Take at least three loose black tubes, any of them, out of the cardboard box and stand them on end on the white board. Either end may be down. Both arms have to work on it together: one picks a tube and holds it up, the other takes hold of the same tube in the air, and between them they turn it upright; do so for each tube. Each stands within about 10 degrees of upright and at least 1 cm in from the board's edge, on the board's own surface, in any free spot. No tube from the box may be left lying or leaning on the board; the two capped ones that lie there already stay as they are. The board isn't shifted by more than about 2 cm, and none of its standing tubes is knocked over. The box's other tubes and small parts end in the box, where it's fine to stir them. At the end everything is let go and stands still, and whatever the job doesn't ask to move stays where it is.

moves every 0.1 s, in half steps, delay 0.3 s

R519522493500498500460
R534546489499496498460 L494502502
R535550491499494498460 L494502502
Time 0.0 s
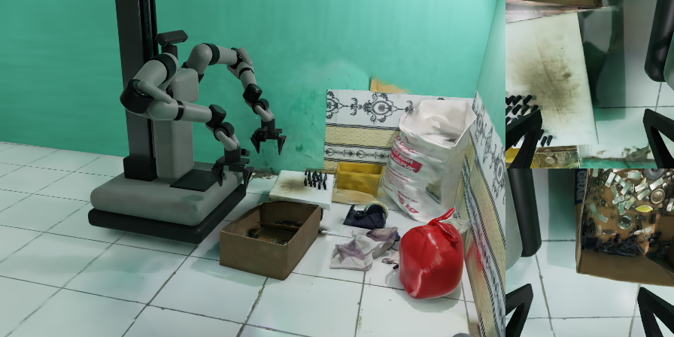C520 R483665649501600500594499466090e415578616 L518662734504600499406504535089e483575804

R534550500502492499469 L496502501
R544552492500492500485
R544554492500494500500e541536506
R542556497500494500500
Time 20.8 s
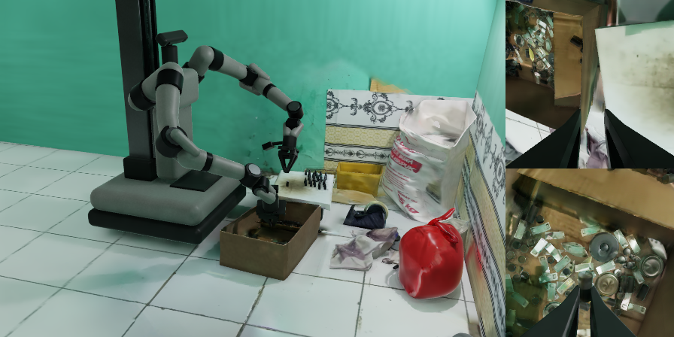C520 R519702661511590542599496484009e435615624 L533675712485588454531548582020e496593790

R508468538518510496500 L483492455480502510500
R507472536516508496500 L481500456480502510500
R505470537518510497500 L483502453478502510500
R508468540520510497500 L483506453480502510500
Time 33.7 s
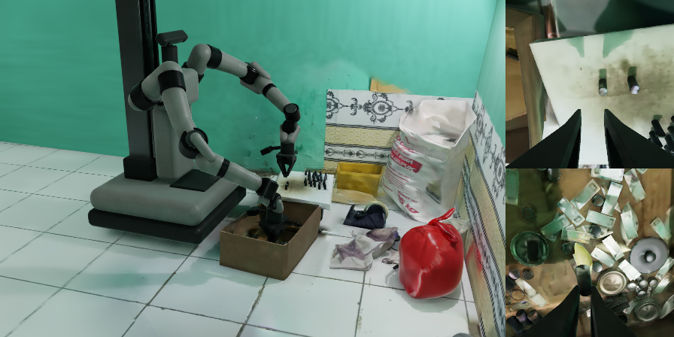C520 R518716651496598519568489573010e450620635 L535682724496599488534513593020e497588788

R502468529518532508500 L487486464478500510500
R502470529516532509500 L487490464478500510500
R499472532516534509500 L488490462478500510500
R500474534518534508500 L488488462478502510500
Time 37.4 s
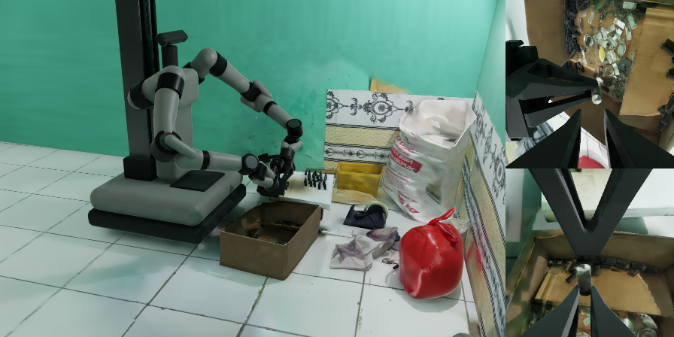C520 R523687682524571566594500465009e431619624 L527679688476571434525570567020e499607781

L487520488
L488516492
L494510496503502501488
L495504498501502502488
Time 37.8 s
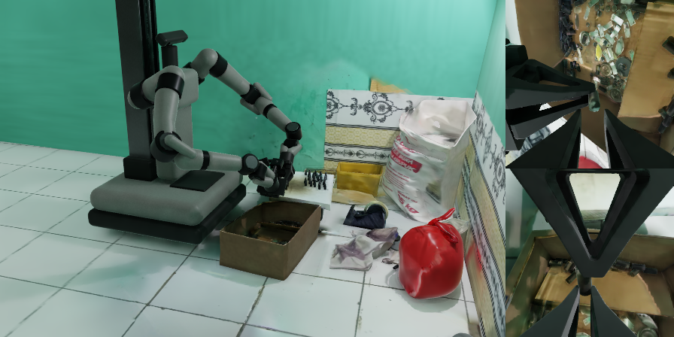C520 R523687682524571566594500465009e431619624 L526683685478573435525569568020e499609779

L494500500501502502494
L496500501
hold
hold
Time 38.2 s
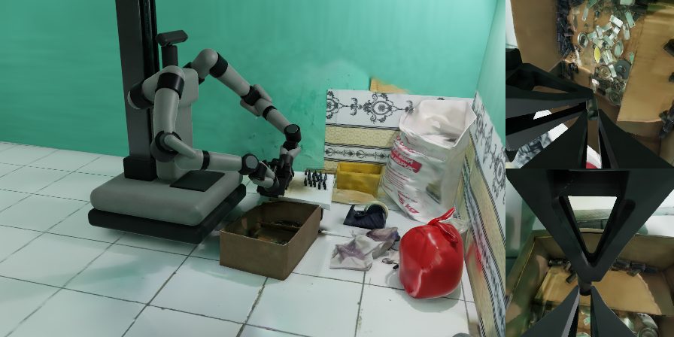C520 R523687682524572565594500465009e431619624 L526684684477573436525568569009e499610778

R500498500502500499513 L496500501
R500498500502500499513 L496500501
R500498500500500500509 L496500501
hold
R490492480 L505480519502500499500
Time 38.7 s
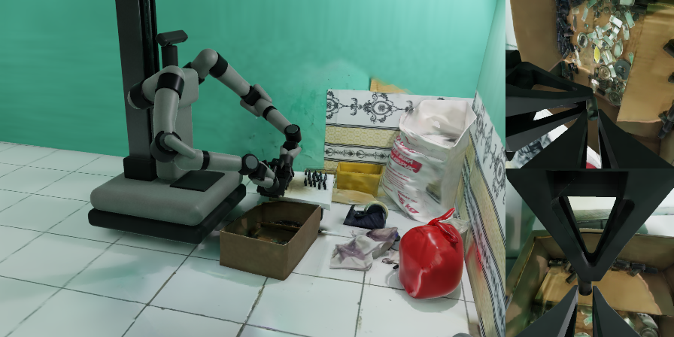C520 R523687682525571566594500465020e431619624 L525684685477573436525568569009e499610778

R484484457 L513462540504500499500
R476476436 L520468552515500494500
R469474433 L525490557529500491500
R473478446 L511496536524502495500
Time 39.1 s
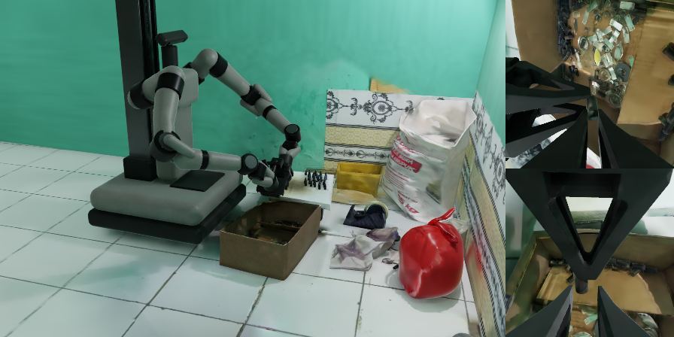C520 R521685678525571566594500465021e428616622 L526681688476575438526566570009e499607779

R473478446 L513500536524502495500
R468472444 L515506546531500493500
R478480457 L513504534523500493500
R492492478 L517500534521500492500
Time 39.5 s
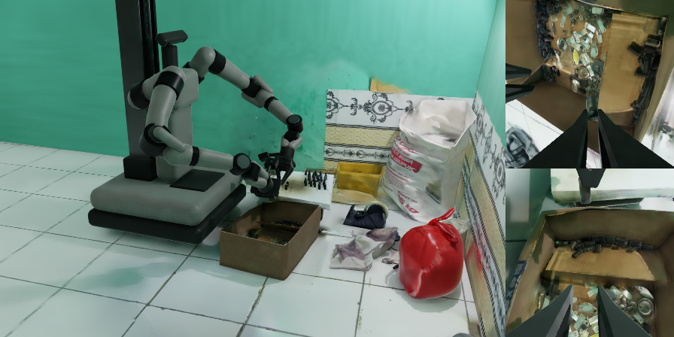C520 R515681668525571566594500465021e423610618 L528681697479586454529551581009e500600781

R497496499 L520508548531500491500
R500494504 L519512557537500490500
R501496504 L520510552537502490500
R501496504 L517512547533502492500
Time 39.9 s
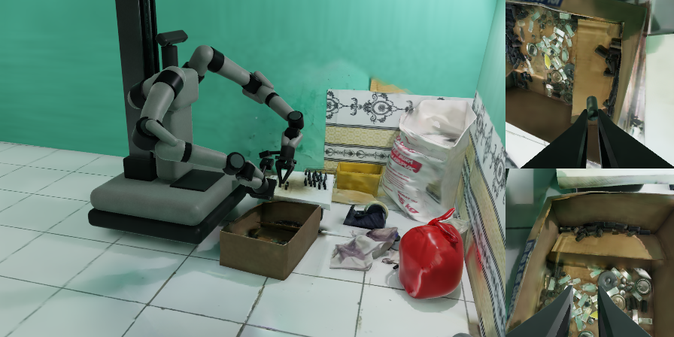C520 R513680662525572565593500464021e420606616 L529683704482593469532535588009e500597780

L513512536530502493500
L508510522522502496500
L506514511512500498500
L503516503506500498500
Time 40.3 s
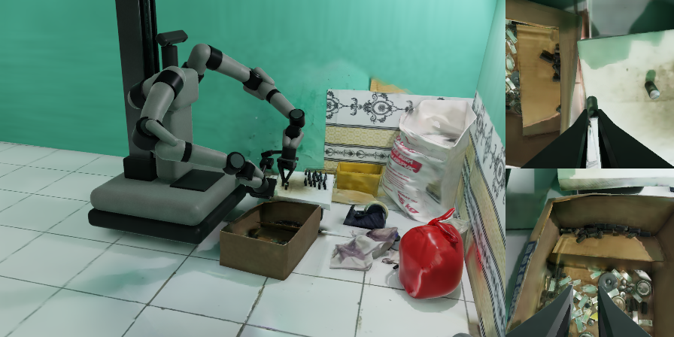C520 R513679662525572565593500464021e420606616 L533687716488599496534508594009e501593778

L501520504
L500520504504500499500
L500518504504500499500
L501514502
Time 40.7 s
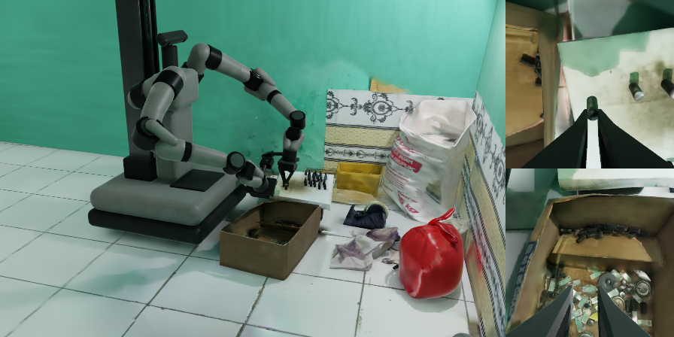C520 R513679662525572565593500464021e420606616 L534689717489599500534504594009e502594776

L503514501504500499500
L501514504
L503512501504500499500
L503508501
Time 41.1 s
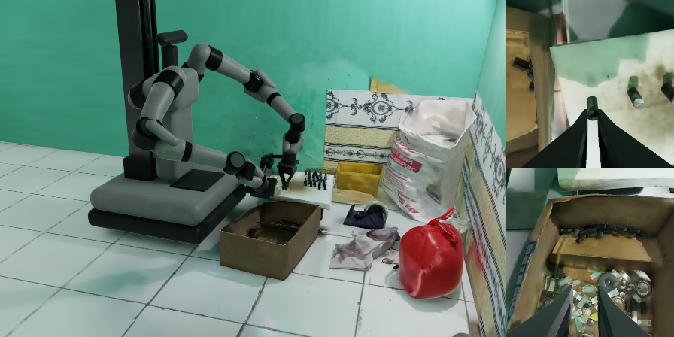C520 R513679662525572565593500464021e420606616 L534692718489599502534502594009e502595775

L502504499
hold
hold
L502508499
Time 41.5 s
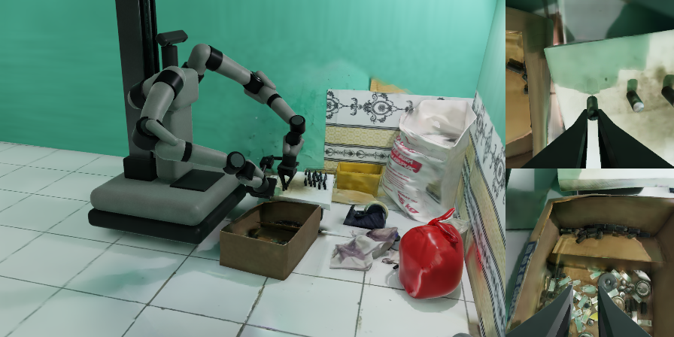C520 R513679662525572565593500464021e420606616 L534693718489599503534501594009e502596774

L502512499
L500510500
L499508498
L501510497
L501508497
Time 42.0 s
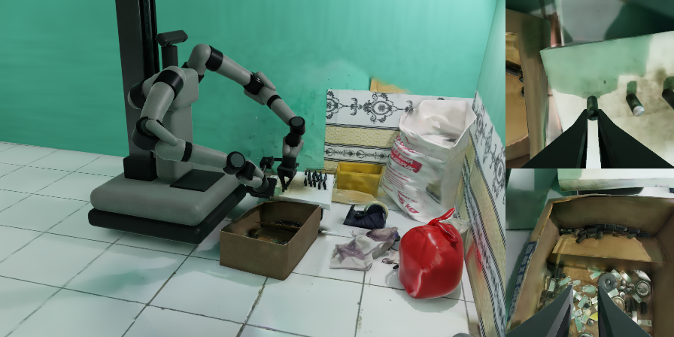C520 R513679662525572565593500464021e420606616 L533695719489599504535500594009e502597774

L501510497
L500500500500500500500
hold
hold
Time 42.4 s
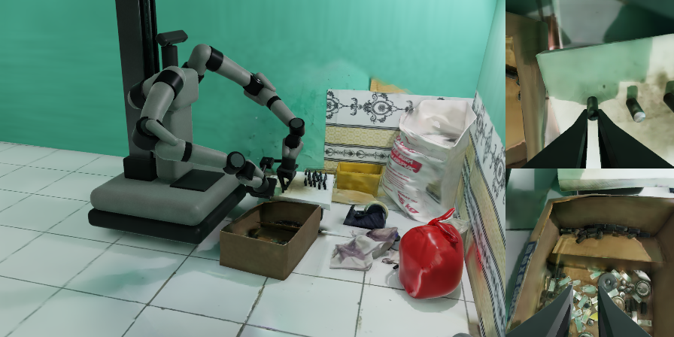C520 R513679662525572565593500464021e420606616 L533696719489599505535499594009e502598774

hold
L501498497500500500513
L501498497500500500513
L501498497500500500509
hold
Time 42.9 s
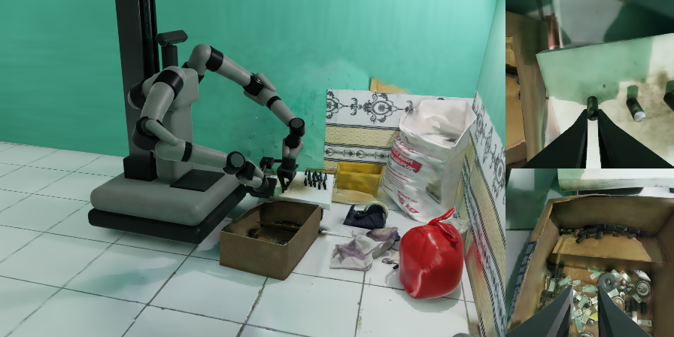C520 R513679662525572565593500464021e420606616 L533696719489599505535499594012e502598774

L501480502
L503460501
L504430499
L507414506
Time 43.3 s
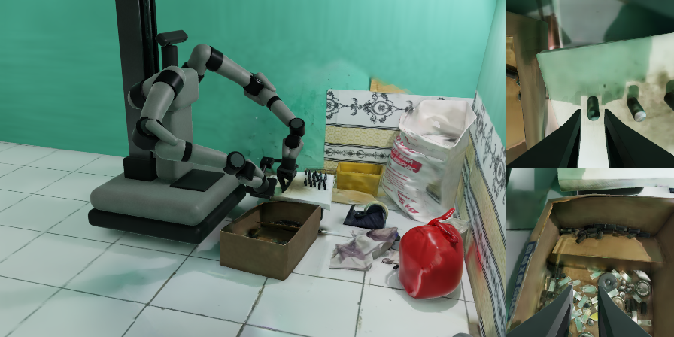C520 R513679662525572565593500464021e420606616 L533694718489599505535500594020e502595774

L505414509
L505420507
L503454507
L500484506
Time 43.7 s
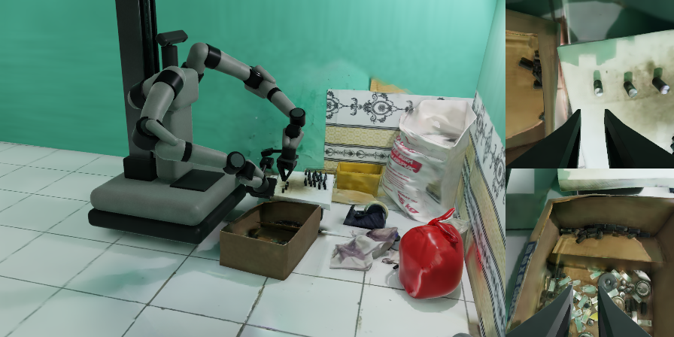C520 R513679662525572565593500464021e420606616 L533681717489599504535500594020e502589776

L496500506
L496500506
L496500506
L496500506
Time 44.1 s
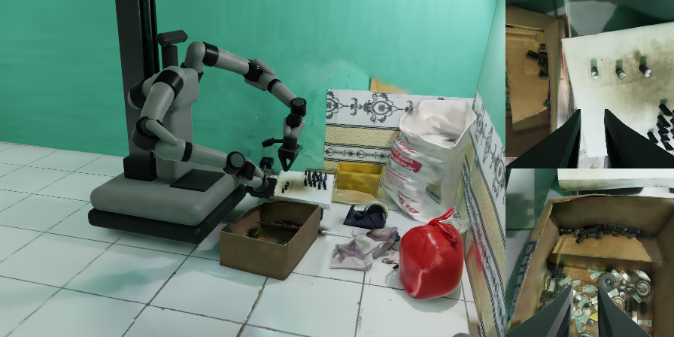C520 R513679662525572565593500464021e420606616 L534674718490599504535499594020e501584777

L497500503
hold
hold
hold
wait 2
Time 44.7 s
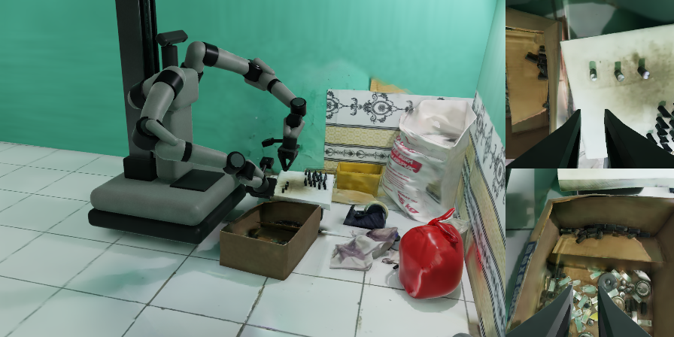C520 R513679662525572565593500464021e420606616 L534674718490599504535500594020e501584778

hold
hold
hold
hold
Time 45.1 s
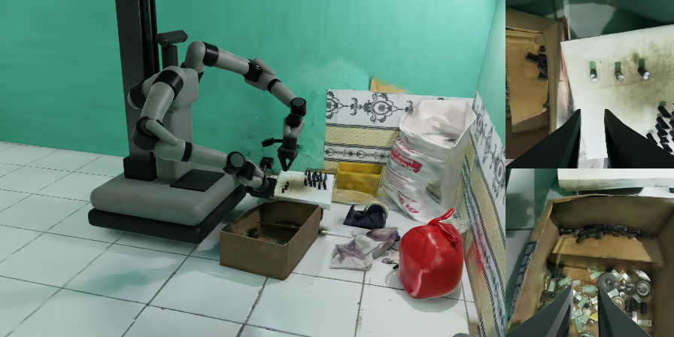C520 R513679662525572565593500464021e420606616 L534674718490599504535500594020e501584778

hold
hold
hold
hold
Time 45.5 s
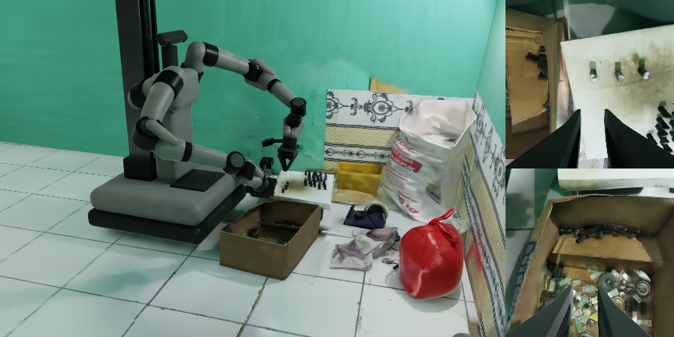C520 R513679662525572565593500464021e420606616 L534674718490599504535500594020e501584778

done
